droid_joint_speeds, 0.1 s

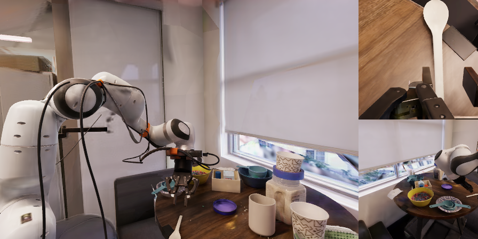R joints 20 8 -4 -114 -25 86 -31, 441 8 59, -39 -54 -74, -81 58 0, 36. Camera 172 -554 407, 43 90 -7, 90 -44 -2

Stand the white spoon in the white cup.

[0.00, 0.00, 0.00, 0.00, 0.00, 0.00, 0.00, 0.58]
